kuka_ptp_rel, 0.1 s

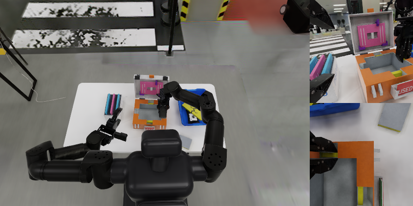R joints -83 -18 104 -62 19 -38 63, 480 -70 90, -1 0 -100, 7 100 0, 13. L joints -54 87 -99 -142 -26 42 7, 426 220 215, 85 -34 -40, -34 22 -92, 101. Camera -129 30 1339, 49 -3 -87, -3 -100 2

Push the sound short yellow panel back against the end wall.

R: PTP_REL {A1 -0.02, A2 0.31, A3 -0.02, A4 0.28, A5 -0.04, A6 -0.03, A7 0.06}
R: GRIP(25.1)
L: GRIP(100.4)
